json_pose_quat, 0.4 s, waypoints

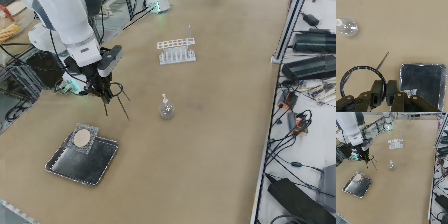R 426 -233 251, 2 -1 -100, 14 -99 1, 7. Camera 883 -588 737, -34 56 -75, 91 41 -11
{"arm": {"position": [0.426, -0.233, 0.251], "rotation": [0.006, 0.998, 0.069, 0.010], "gripper": 0.007}}

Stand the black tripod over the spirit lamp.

{"arm": {"position": [0.539, -0.110, 0.256], "rotation": [-0.001, 0.998, 0.062, 0.001], "gripper": 0.000}}
